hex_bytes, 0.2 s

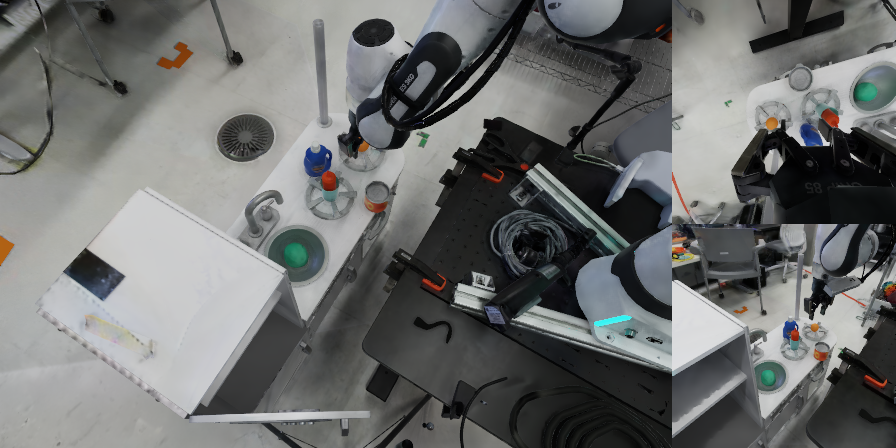R 64 886 585, 1 100 1, -71 1 -70, 60. Camera 1062, 0 92 40, 100 0 0

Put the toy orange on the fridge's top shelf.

6E566E9077F880E814502
